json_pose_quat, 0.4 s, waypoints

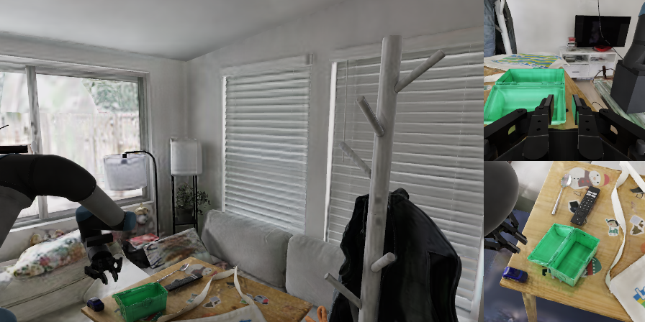R 361 296 78, -13 -97 -23, -99 13 0, 24. Camera -35 -736 632, 70 70 -14, 71 -71 1
{"arm": {"position": [0.361, 0.296, 0.078], "rotation": [0.466, 0.516, -0.589, 0.411], "gripper": 0.024}}

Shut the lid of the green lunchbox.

{"arm": {"position": [0.356, 0.263, 0.042], "rotation": [0.467, 0.516, -0.589, 0.411]}}
